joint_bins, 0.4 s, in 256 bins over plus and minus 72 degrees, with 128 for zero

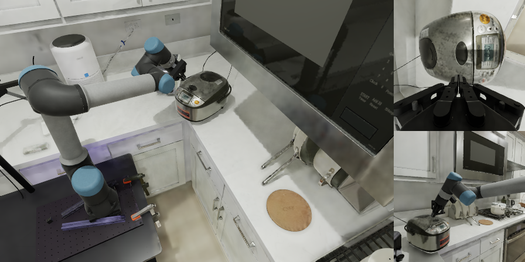R joints -163 -85 97 -137 -87 92, 573 332 259, 53 22 -82, -79 -22 -57, 1. Camera 204 -655 927, 29 63 -72, 91 -42 0

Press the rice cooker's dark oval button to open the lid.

125 128 130 124 129 120 1
